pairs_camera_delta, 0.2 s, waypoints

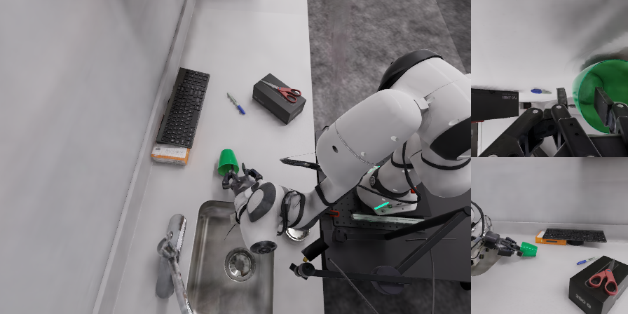R 9 40 910, -17 -54 82, -98 15 -11, 31. Camera 1030, 0 -45 -89

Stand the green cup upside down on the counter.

position x=+3 y=+10 z=-41 rotation rx=-14.2 ry=+2.0 rz=-1.2 grip=+2
